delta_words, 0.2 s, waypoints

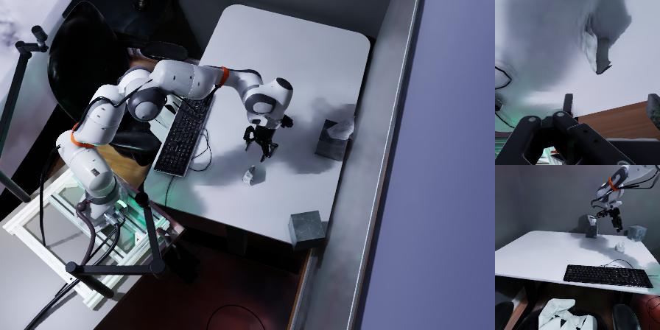R 27 1544 841, -29 89 -34, 75 0 -66, 70. Camera 1710, 0 89 46, 100 0 0

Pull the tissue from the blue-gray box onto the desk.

R left 11 up 29 tipaway 3 tipright 3 open 1
